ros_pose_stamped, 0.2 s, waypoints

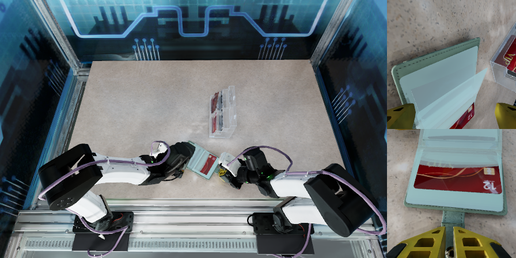R 183 -109 16, 33 68 -66, 90 -43 1, 5. L 231 23 46, 57 -40 -72, 58 -42 69, 70. Camera -169 -12 933, 51 1 -86, 1 -100 -1
right_pose: {position: {x: 0.1832, y: -0.1094, z: 0.0161}, orientation: {x: -0.768, y: -0.489, z: -0.352, w: 0.218}}
right_gripper: {position: 0.0054}
left_pose: {position: {x: 0.2310, y: 0.0234, z: 0.0456}, orientation: {x: 0.825, y: 0.424, z: 0.176, w: 0.330}}
left_gripper: {position: 0.0704}

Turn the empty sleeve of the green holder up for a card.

right_pose: {position: {x: 0.1832, y: -0.1093, z: 0.0162}, orientation: {x: -0.768, y: -0.489, z: -0.352, w: 0.218}}
right_gripper: {position: 0.0050}
left_pose: {position: {x: 0.2331, y: 0.0214, z: 0.0485}, orientation: {x: 0.824, y: 0.420, z: 0.177, w: 0.336}}
left_gripper: {position: 0.0703}
